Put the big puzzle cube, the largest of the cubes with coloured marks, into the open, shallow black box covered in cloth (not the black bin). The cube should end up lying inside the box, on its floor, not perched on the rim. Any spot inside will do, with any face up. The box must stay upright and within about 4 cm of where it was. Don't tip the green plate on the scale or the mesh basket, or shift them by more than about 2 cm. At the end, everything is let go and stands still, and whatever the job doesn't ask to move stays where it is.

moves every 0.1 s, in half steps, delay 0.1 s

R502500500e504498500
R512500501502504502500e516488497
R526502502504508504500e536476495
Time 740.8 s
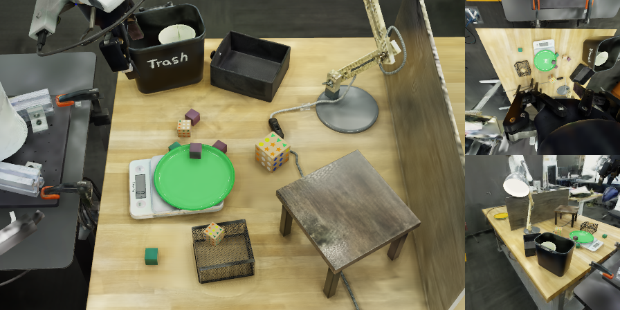C553 R458709460528596504498496600087e322632473

R544504502506514505500e561460491
R569506504509520507500e591444488
R589510507509526509500e621432484
R609520511511530513500e651426483
R626534514511534515500e677426485
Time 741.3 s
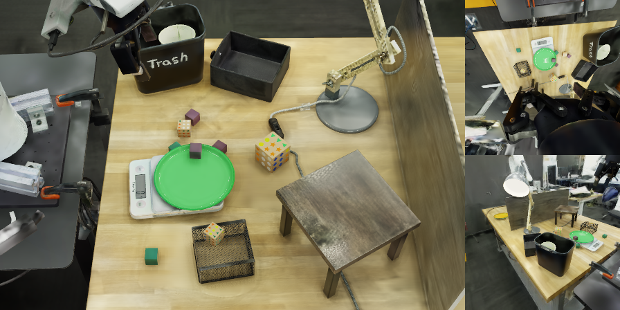C553 R464710460526597505506493600087e331627472

R640550516511536517500e702432489
R650568520510540519500e720444496
R656588523508542519500e735462502
R661606527506542520500e744482510
R659624533504544520500e746504518
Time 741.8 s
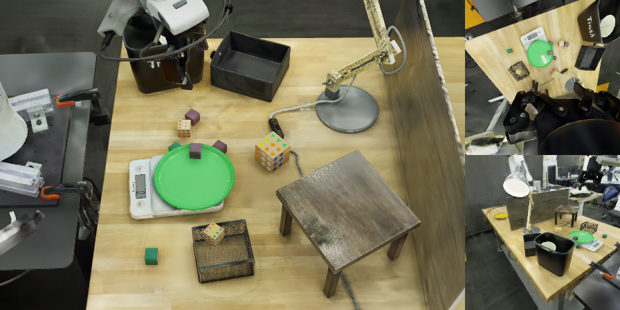C553 R485720463518598506529489595087e361617471

R654642537503544518500e743528524
R646656542501542518500e735550529
R634666539501542516500e721568532
R622672538499540514500e704584537
R607670537499538512500e684596539
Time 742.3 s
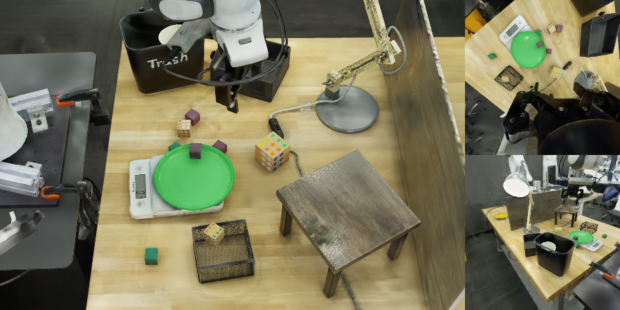C553 R507746470508600504552493585087e399621474

R593666534497536510500e662602541
R577656532497534508500e638602539
R564640527497530506500e615596537
R552618524496524504500e591586531
R544590516496520504500e568570524
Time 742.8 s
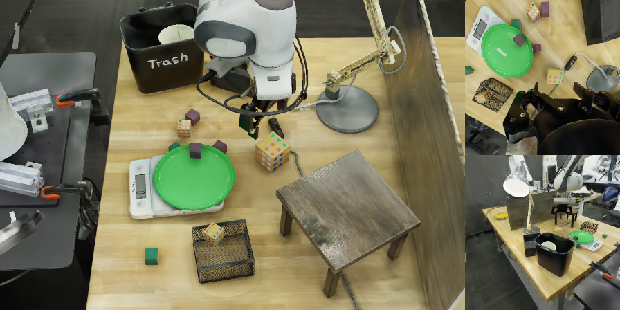C553 R518776477501600501567498574087e424637480

R535558511498516502500e546550518
R529528506498512500500e525530512
R524508504500508498500
R520496500500506498500
R516494501
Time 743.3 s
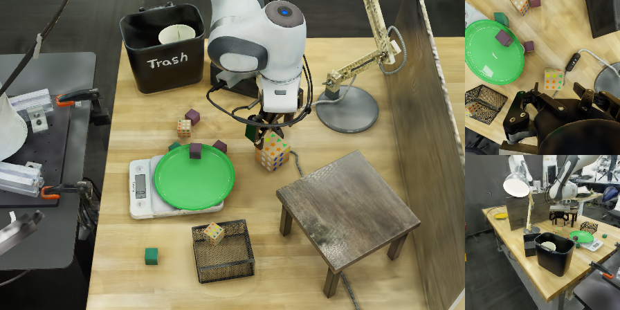C553 R521787479499600500571501570087e432645483

R512494501
R510496501
R508498501
R504500502
hold
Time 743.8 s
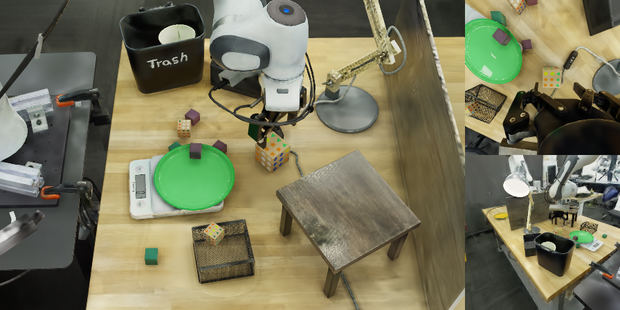C553 R523786479500600500572500569087e432645483

hold
hold
hold
hold
hold
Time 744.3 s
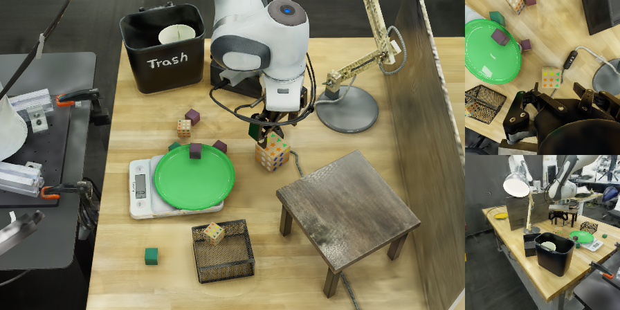C553 R523786479500600500573500569087e433645483

R492516499
R486534497
R486534497
R490542497
R496542498
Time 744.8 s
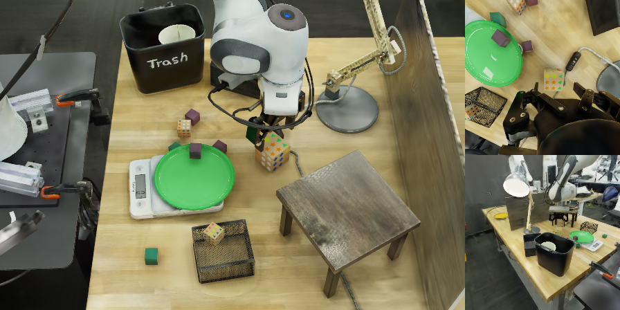C553 R521789479498600500573502568087e434647483

R500540500
R502536500501498494500
R504530502501498494500
R504522504501498494500
R506518505502496496500
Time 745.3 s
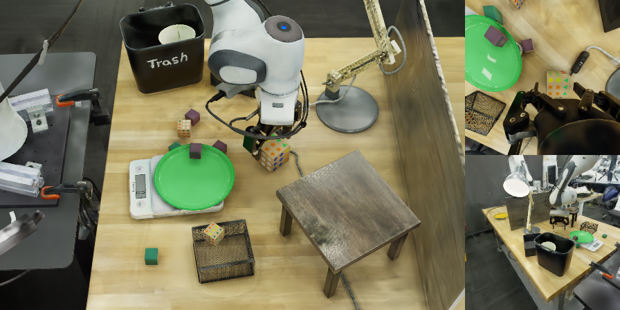C553 R520796478498600499574503568087e436650484

R507518507502496496500
R509520507502496496500
R508522505501496494500
R508518505503498494500
R506512505503498494500
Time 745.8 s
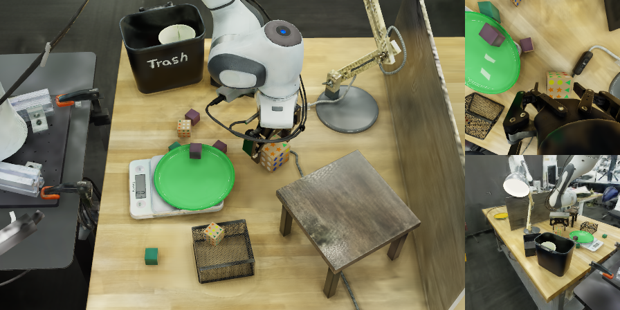C553 R520799478498600498573503568087e437652484

R506506505504498496500
R508502505504496496500
R508502505504496496500
R506502505504496496500
R504504504
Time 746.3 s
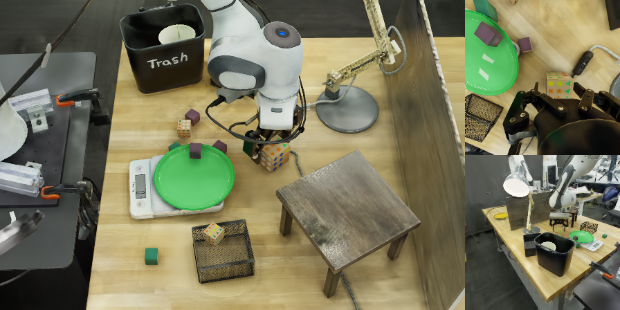C553 R520799478498600499574502568087e438652484

hold
hold
hold
hold
hold
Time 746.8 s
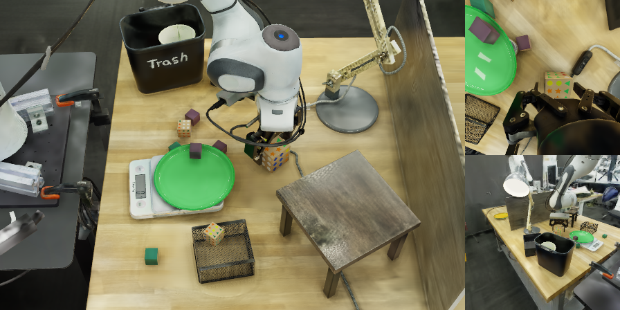C553 R521800478500600500573500569087e438653483

R496498502
hold
hold
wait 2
R498498500498500500460
R498496500498500500460
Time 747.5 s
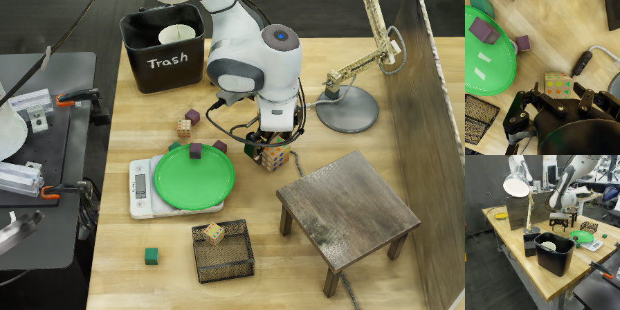C553 R521800479500600500573500569086e438653483

R498496500498500500460
R498496500498500500460
R498496500498500500460
R498496498498500500460
R500496496498502500460
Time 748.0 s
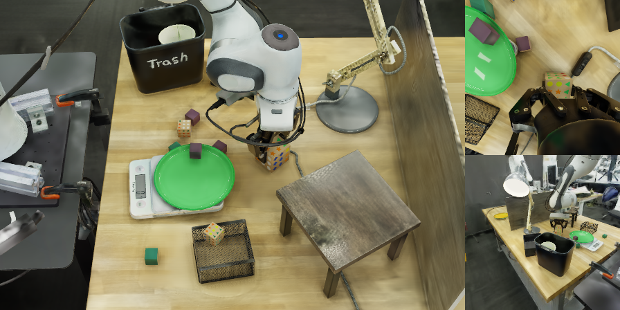C553 R521800479500600500572500569056e438653483

R500496496498502500460
R500496496
hold
hold
hold
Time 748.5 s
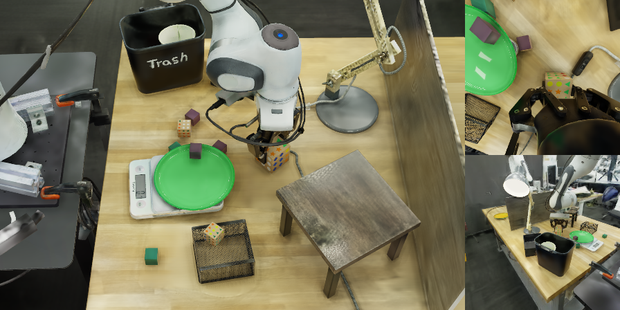C553 R521800478500600499572500569056e438652484

R500486502
R498472502
R498450504
R494432504
R489412517502504502490
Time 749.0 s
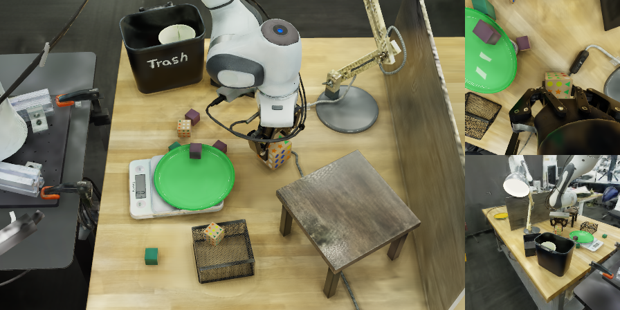C553 R522796479501600499573500568056e436650484

R486400527502510502490
R480402548502520502490
R473408562502530502490
R470430579504536502490
R469448585504540502490
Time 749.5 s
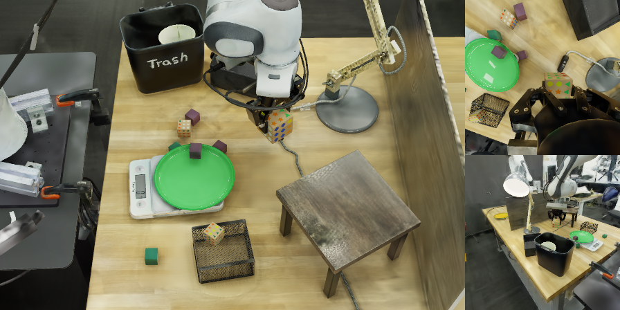C553 R521780486503600501580497560056e428641486

R473470566504532502490
R476482568504536502490
R476488572506540500490
R483492560506534500490
R484494572506536498490
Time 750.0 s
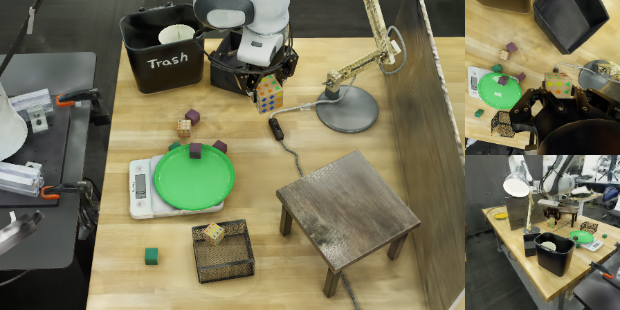C553 R517774500503600502592496540056e422636491

R486496577506542498490
R491498565506536498490
R490500573506538496490
R490500577506542496490
R493500563506536496490
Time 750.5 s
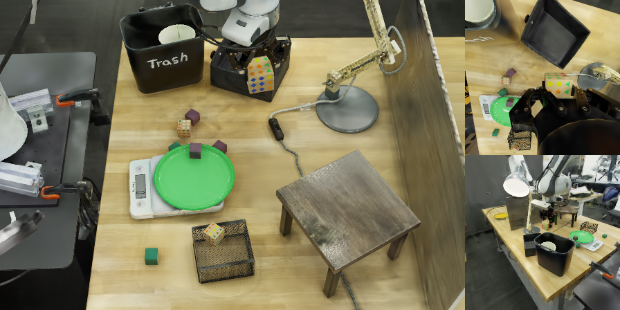C553 R513774514505600504598494517056e419635496

R492500571506536496490
R492500577506538496490
R495500565504532496490
R494502567504532496490
R495506563504530496490
